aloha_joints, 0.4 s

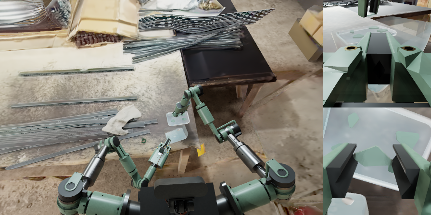R joints 160 -95 -94 -45 13 99 2, 625 -100 77, 19 8 -98, 39 -92 0, 35. L joints 24 92 49 -99 27 104 -138, 414 -3 79, 85 -51 -12, -52 -86 1, 0. Camera -117 48 1321, 55 -1 -84, -6 -100 -2
[0.421, 1.613, 0.851, -1.733, 0.469, 1.821, -2.416, 0.00, 2.801, -1.662, -1.641, -0.783, 0.219, 1.729, 0.042, 0.46]

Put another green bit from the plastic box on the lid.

[0.417, 1.610, 0.848, -1.743, 0.459, 1.811, -2.410, 0.00, 2.777, -1.669, -1.650, -0.753, 0.216, 1.677, 0.038, 0.39]
